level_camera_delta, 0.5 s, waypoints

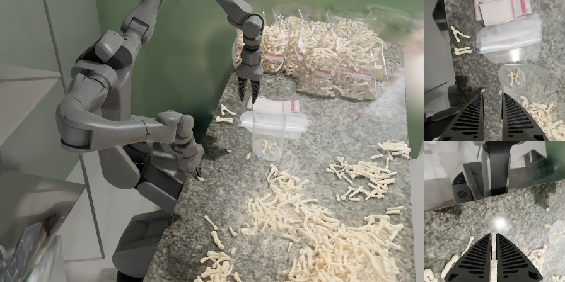R -55 1316 1409, 16 95 28, 44 -33 84, 10. L 149 1234 1783, -2 100 0, 94 2 -33, 39. Camera 1481, 0 63 77, 100 0 0

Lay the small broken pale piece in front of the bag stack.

R588520562512531511499 L500500500500500500501
